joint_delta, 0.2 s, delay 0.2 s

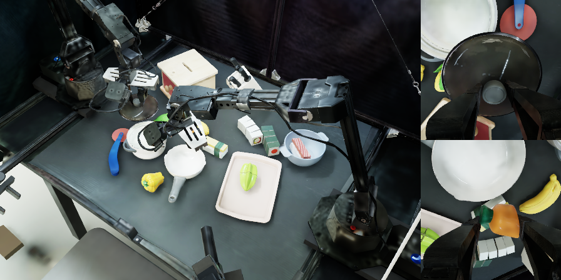R joints 11 24 -6 -18 71 -43, -32 -2 106, 28 8 -96, 46 87 20, 38. L joints -7 -15 40 0 64 62, -19 217 118, 0 1 -100, -36 93 1, 25. Camera -605 -449 915, 55 37 -75, 57 -82 1

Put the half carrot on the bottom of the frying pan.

R540538438501542570462 L500500500500500500475
